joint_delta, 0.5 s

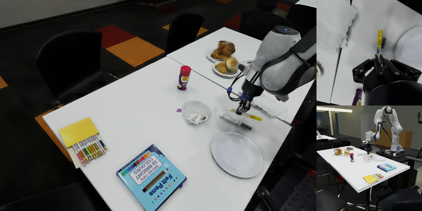R joints -17 22 4 -144 -8 166 -38, 446 -93 56, -1 0 -100, -52 86 0, 14. Camera 250 526 597, 53 -46 -71, -59 -80 7

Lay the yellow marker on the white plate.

R583432495407503528614486
